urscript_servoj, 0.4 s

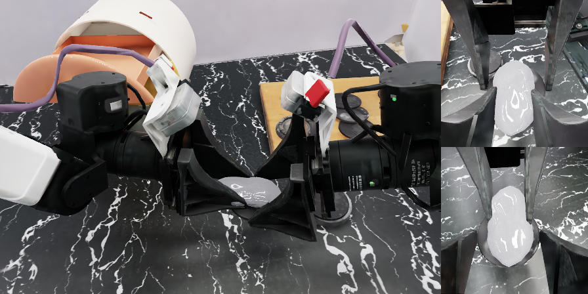R joints 32 67 16 32 -39 -11, 202 -53 114, 28 93 -26, 96 -29 0, 69. L joints -35 100 38 45 68 17, 211 -26 121, -23 -97 -10, -97 23 -3, 36. Camera -49 4 433, 73 -3 -68, -10 -99 -6
servoj([0.5609, 1.1749, 0.2812, 0.5643, -0.6853, -0.1952]) # right
rq_move(57) # right
servoj([-0.6041, 1.7453, 0.6572, 0.7930, 1.1909, 0.2961]) # left
rq_move(152) # left

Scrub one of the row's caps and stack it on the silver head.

servoj([0.5604, 1.1765, 0.2811, 0.5369, -0.6959, -0.2001]) # right
rq_move(96) # right
servoj([-0.6167, 1.7691, 0.6706, 0.7653, 1.1945, 0.2953]) # left
rq_move(185) # left
